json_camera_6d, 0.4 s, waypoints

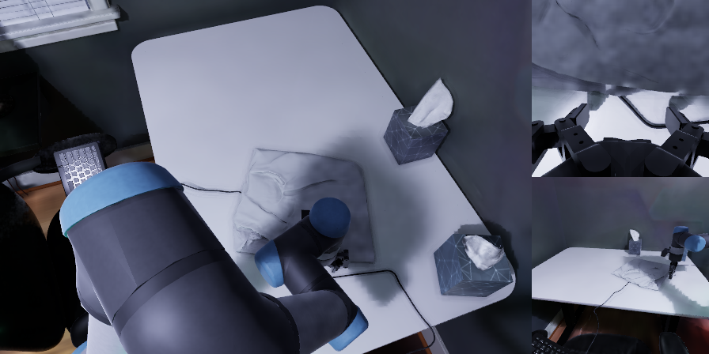R 120 223 973, 0 52 85, 100 5 -3, 85. Camera 961, 0 -52 -85
{"arm": {"position": [0.120, 0.223, 0.973], "rotation": [0.055, -0.850, 0.524, 0.998, 0.048, -0.028], "gripper": 0.085}}

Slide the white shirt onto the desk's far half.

{"arm": {"position": [0.119, 0.222, 0.977], "rotation": [0.057, -0.851, 0.522, 0.998, 0.048, -0.031], "gripper": 0.085}}
